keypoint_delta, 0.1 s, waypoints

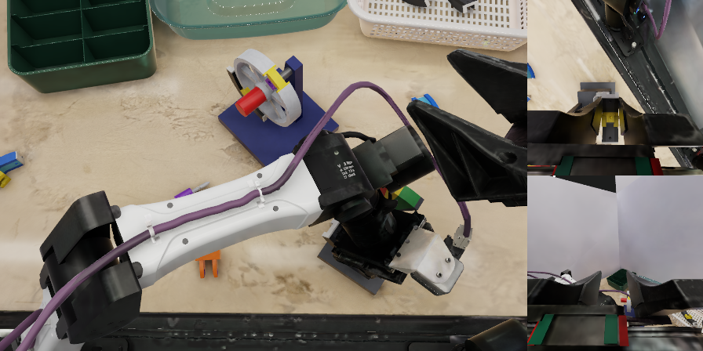R 131 349 190, -70 -42 58, 61 6 79, 54. L 150 730 132, 49 76 -42, -58 -6 -81, 30. Camera 848, -1 94 33, 100 1 0

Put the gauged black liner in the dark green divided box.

R488487519495513507504516512 L497473496522496516506490495
